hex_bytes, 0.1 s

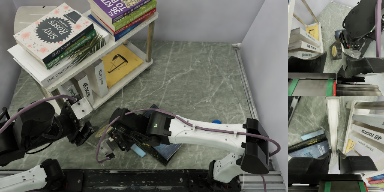R -35 779 341, -47 82 32, -58 -56 58, 19. L -135 646 300, 71 42 57, 57 13 -81, 52. Camera 957, 3 86 52, 100 -4 0

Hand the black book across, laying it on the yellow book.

7557D17D67ED8867E3F2D83C7DC81782B83D87E66D
